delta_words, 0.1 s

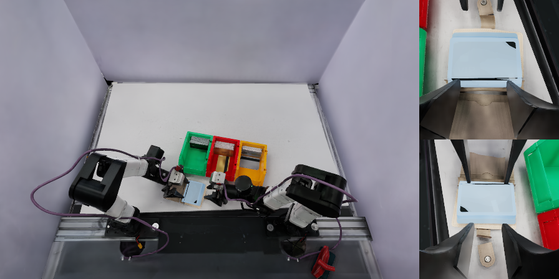R -2 905 298, -91 33 23, 24 -2 97, 35. L -100 934 321, 86 46 -21, -24 -1 -97, 60. Camera 957, 0 86 52, 100 -1 0

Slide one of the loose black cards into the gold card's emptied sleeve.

R right 8 down 1 near 5 tipnear 2 tipright 3 open 1 L up 6 tipaway 0 close 1
